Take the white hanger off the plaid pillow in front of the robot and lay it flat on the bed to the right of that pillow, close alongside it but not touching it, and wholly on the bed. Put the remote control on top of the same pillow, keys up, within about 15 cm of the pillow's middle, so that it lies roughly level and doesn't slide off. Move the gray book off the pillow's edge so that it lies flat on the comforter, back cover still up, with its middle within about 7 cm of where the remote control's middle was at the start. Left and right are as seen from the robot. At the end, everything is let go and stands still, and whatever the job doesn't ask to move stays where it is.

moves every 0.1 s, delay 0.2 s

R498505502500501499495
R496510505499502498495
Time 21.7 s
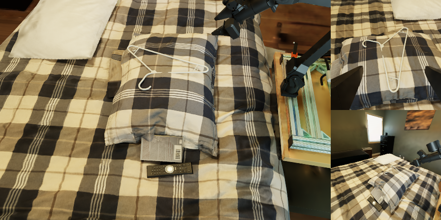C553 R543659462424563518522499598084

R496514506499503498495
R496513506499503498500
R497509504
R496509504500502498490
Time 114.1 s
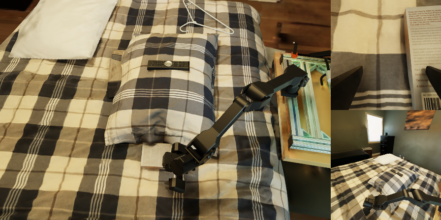C553 R500758363442581508509497600085

R507507494499499499500
R507507495
R509508494
R508508495
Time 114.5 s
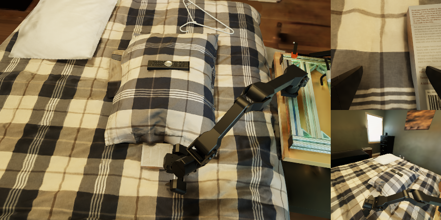C553 R501758362441581507509498600085

R508508495
R507507495499500498500
R508508494
R507507495
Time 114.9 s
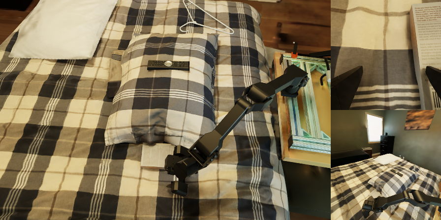C553 R502759360441581506509498600085

R506508496
R506508498
R505507498
R505508499
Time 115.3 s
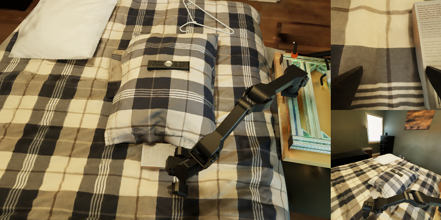C553 R502759359441581506509499600085

R505507498
R506508498
R505507498
R506508498
R505508499
R507496500501497498500
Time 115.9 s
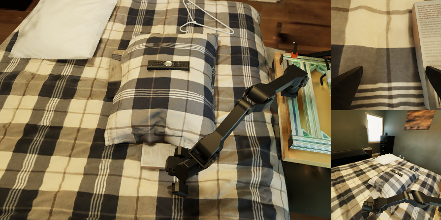C553 R502759359441581506509499600085

R509484501503495497500
R507476505504493497489
R502470509505493498489
R498479513506492497479
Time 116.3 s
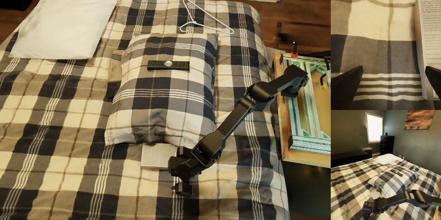C553 R506756358445583505504497600082

R499492514508491496489
R498497514508491496491
R498497513507491497490
R497497514506491497486
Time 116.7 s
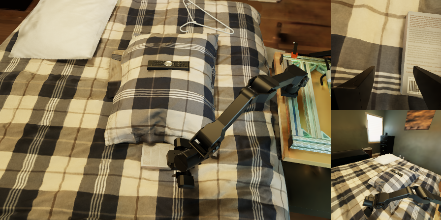C553 R506749364448585506493488599054

R498499515506491496492
R498499511505494497506
R497498511505494498486
R497497511506493498486
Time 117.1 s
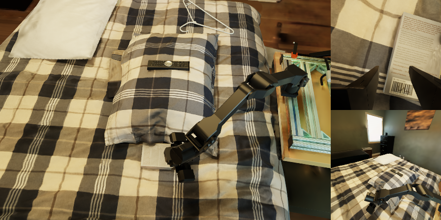C553 R504748370452587507480481596040

R498498514507491497492
R498499512505493497506
R498498511505494497486
R498499512506493497486
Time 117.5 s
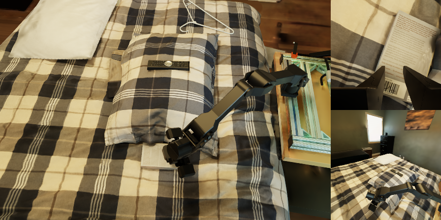C553 R504748374454588510470475592024

R497498514506491497492
R497499512505493498506
R498499511505494498491
R498500513505493497491
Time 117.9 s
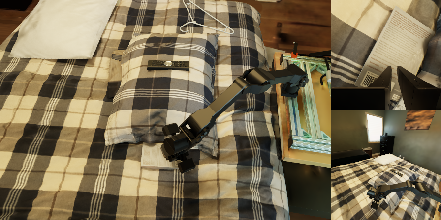C553 R503747379457590512460470586008

R497500514506492497500
R497501513505494498500
R498501509504494498500
R498502510504494498500
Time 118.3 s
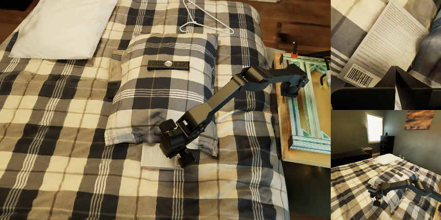C553 R502747385460590514451466580000

R498502510504495498500
R499503509504496498500
R498501508503496499500
R499502507503496499500
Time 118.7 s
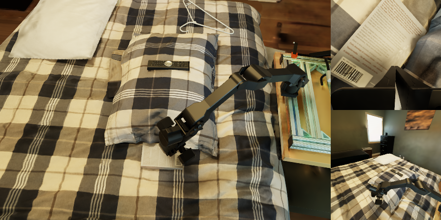C553 R501748389461591516444463574000

R499501505502497499500
R498501505502497499500
R499502504502497499500
R499501504502497499500
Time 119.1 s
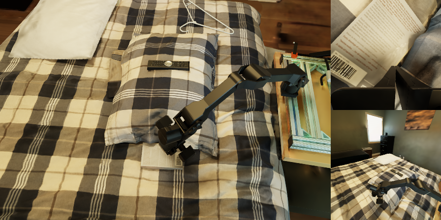C553 R501748391462591517440462570000

R500501504502497499500
R499501505502498499500
R500502505502498499500
R499502504502498499500
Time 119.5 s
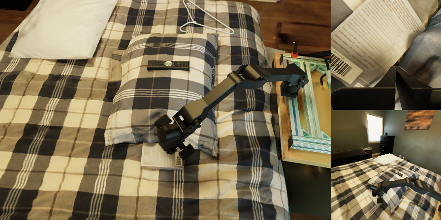C553 R501749393463591518437461567000

R500502504502497499500
R498500504502497499500
R499502505502497499500
R499501504502498499500
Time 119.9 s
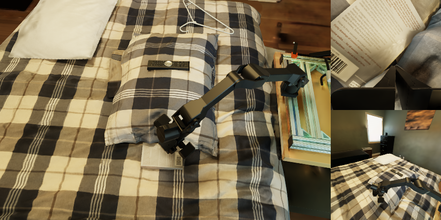C553 R500749395464591519434460564000

R500501504502498499500
R500501503
hold
hold
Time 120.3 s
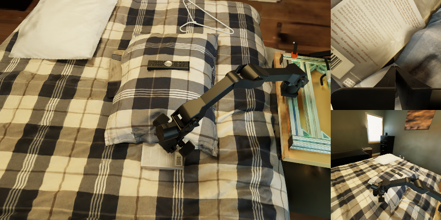C553 R500750396464591520432460561000

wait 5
R499502502
R498503501
R498503502
R498504503
R499502502
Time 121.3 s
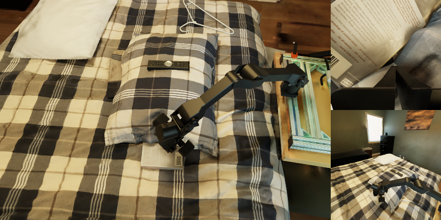C553 R500750397464591520432460561000

R499502501
R498502501
R499504502
R498504502
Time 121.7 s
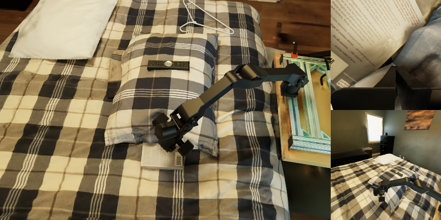C553 R499751398464591521432460561000

R499503502
R499502501
R500505501
R499503501
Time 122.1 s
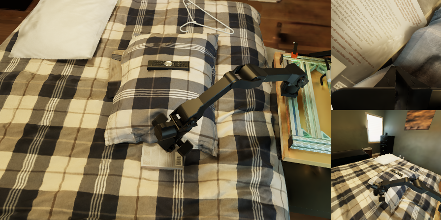C553 R499752398464591520432460561000

R500504501
R500505501
R500504501
R500505501
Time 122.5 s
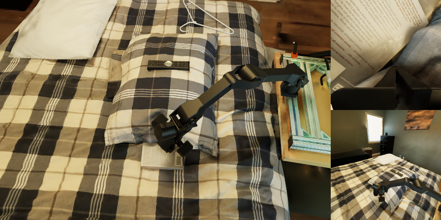C553 R498753399464591520432459561000

R500506501
R500500500
R500500500
hold
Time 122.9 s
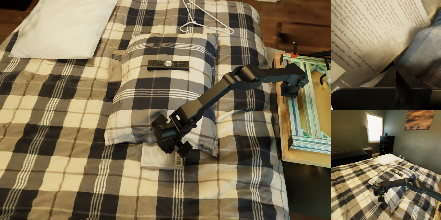C553 R498754398464591520432459561000

hold
hold
hold
R501501500499502501500
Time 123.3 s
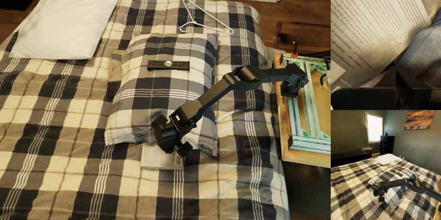C553 R498754398464591520432460561000

R502501500497504502500
R503503499497505502500
R503503499497506502500
R503504499497505501500
R503505500498503500500
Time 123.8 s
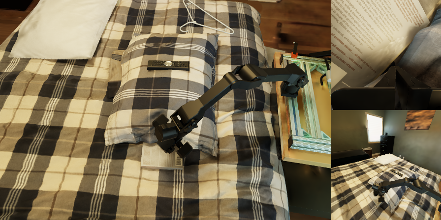C553 R499754398462591519436459565000

R503506501
R503506501
R503506500
R502506500
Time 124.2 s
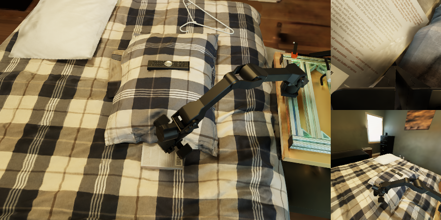C553 R499755397461590519439459568000

R502507500
R502507501
R503507500
R503505500
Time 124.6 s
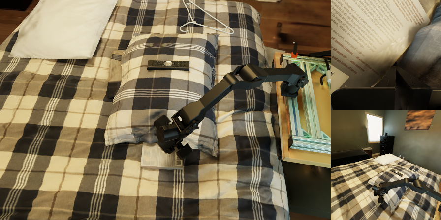C553 R499755397461590519439459568000

R503505501
R503506502
R503506502
R503505500
R500500500500500500500
R500500500
R502502499
R502503500
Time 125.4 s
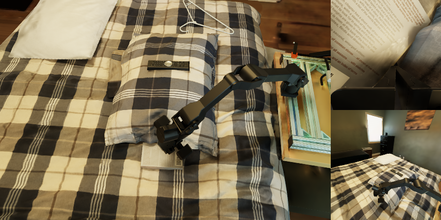C553 R499756397461590519439459568000

R501502500
R502502502504500500500
R502500503508501501500
R502500502506501501500
R500500502504501502500
R500501502504500501500
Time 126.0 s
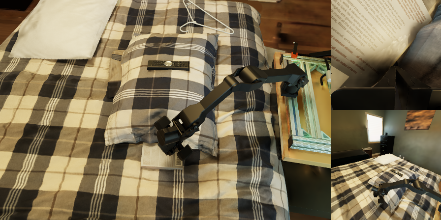C553 R499756398460589525439455565000

R500502501
R500503500
R500503500
R500504499
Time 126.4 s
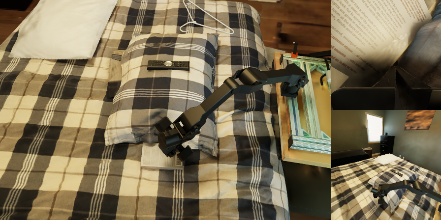C553 R500756398459587528440451563000

R500504500
R500500500
R500500500
hold
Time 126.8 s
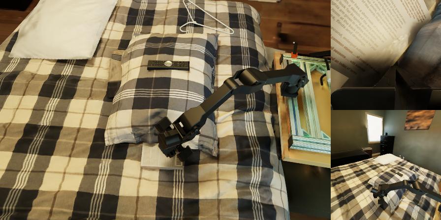C553 R499757398459587529440451563000

hold
hold
R500502501
R501503502
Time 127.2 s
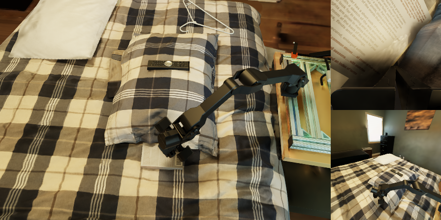C553 R499757398459587529440451563000

R501504502
R500504502
R500503499
R501504497
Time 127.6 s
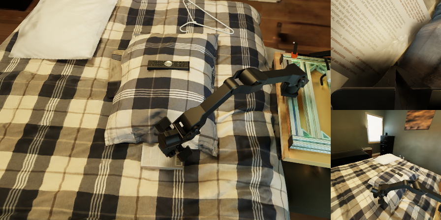C553 R499757398459587528440451564000

R501504495
R501504494
R502504492
R502504493
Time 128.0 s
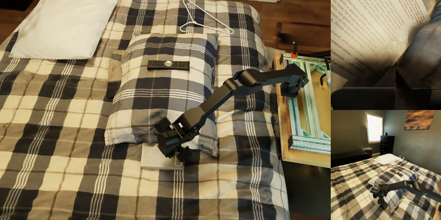C553 R499757398459586530441450563000

R502503495
R502504498
R503504498
R503504498
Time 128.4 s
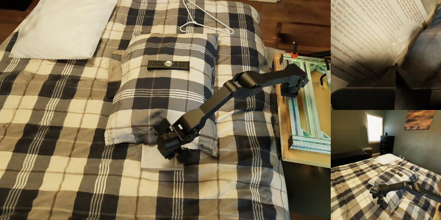C553 R498757396458586530441450563000

R502503498
R502504498
R503504498
R502503498
R503504498
R503503498
R503504498
R502503498
R502503498
R502504497
R502503498
R503504494498499500500
R505505491497498500500
R505504492497499499500
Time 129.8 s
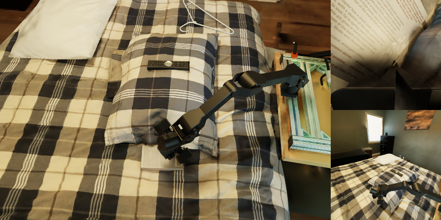C553 R498757396458586530441450563000

R504504491497499499500
R504503491497499499500
R505504492497498499500
R505504492497498499500
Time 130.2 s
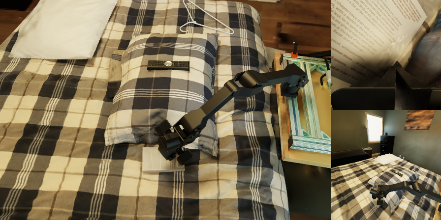C553 R499757394457587526441451565000

R504503493
R504504493498499499500
R503503493
R504504494498499499500
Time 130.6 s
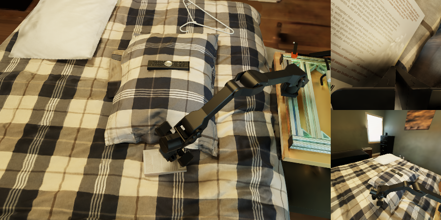C553 R499757392457587523440453565000

R504503492497499499500
R504504492497499499500
R504503493
R504503494
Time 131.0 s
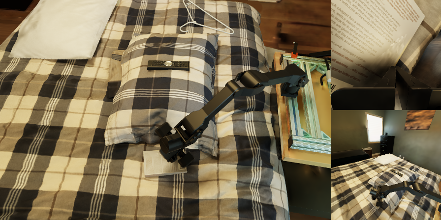C553 R500757390457588521440455566000

R504504493498499499500
R504504492497498499500
R505504493497498499500
R505504493
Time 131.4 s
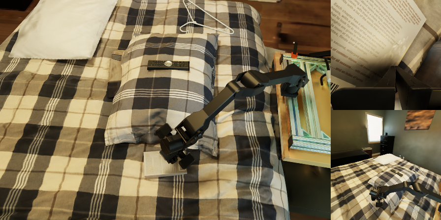C553 R500757388457588519439456566000

R504503494
R503503496
R503503497
R502503499
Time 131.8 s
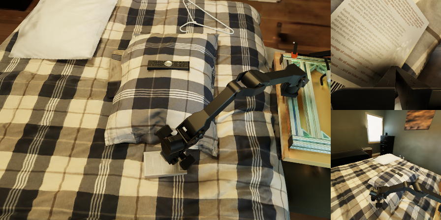C553 R500758387456588516439457567000

R503504498
R503502498
R503503498
R503503498
R502503498
R503496499
R503488499
R506488502501496496500
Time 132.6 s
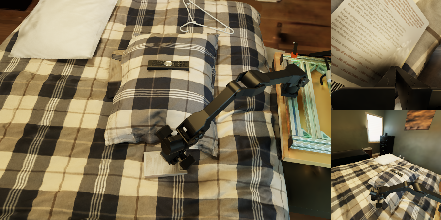C553 R500758387457589516439458567000

R506489505502493494500
R506495506502493494500
R504498505502495496500
R504499502502496497500
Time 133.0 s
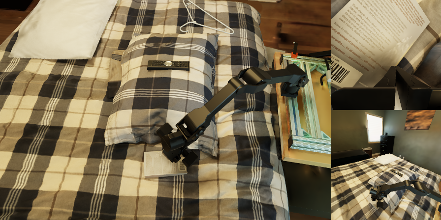C553 R503754388462591515432461562000

R503499503501496497500
R503499502501496497500
R503499503501497497500
R502499503501497497500
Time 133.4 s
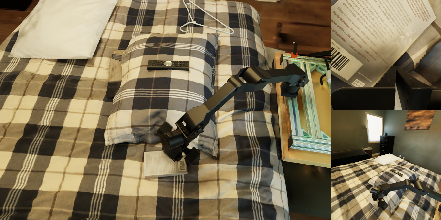C553 R504754389465593515426464557000

R503499502501496497500
R503499503501496497500
R504500502502496497500
R503500502502496497500
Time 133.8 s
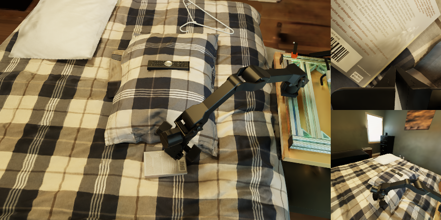C553 R505754391469594515422466553000

R502499503501497497500
R502499501501497498500
hold
hold
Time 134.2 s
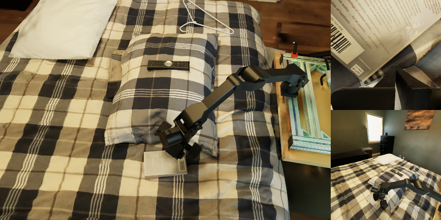C553 R507754392472595515419468549000

hold
hold
R499504501
R498508503
R498510502
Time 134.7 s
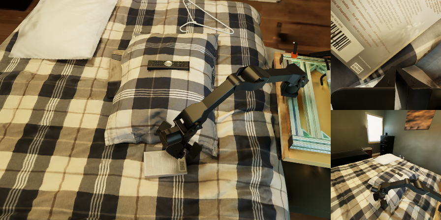C553 R507754392473595515418469548000

R499510501
R500507498
R501506495
R501503494
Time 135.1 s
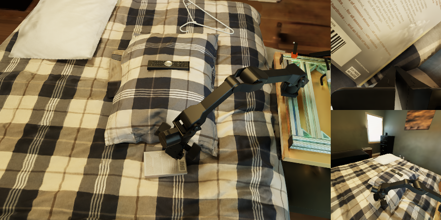C553 R506757393473595515418468548000

R500501491
R500501490
R500501489
R500496491
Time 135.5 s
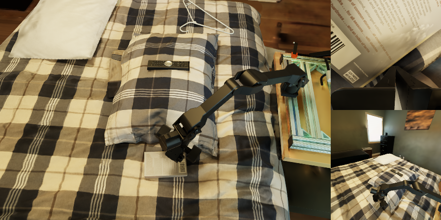C553 R506758391472595516418468547000

R500494494
R500489499499500500514
R499483501499500500505
R503473501500500500508
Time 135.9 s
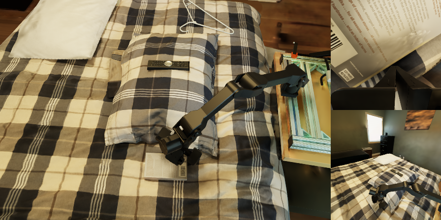C553 R506757388473595516418468547000

R504464498
R509457498500500500540
R513456498500500499540
R514454499500501500540
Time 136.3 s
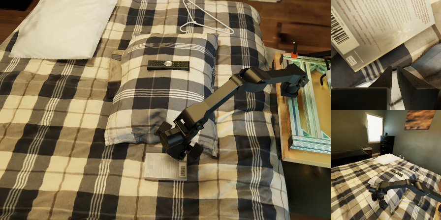C553 R507746387473595515418469547013

R514454498500501500540
R509472498500500500532
R502491500500500500515
hold
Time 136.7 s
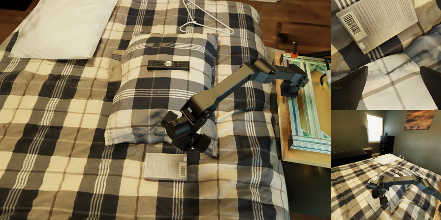C553 R512728386473595515418469548077

hold
hold
hold
hold
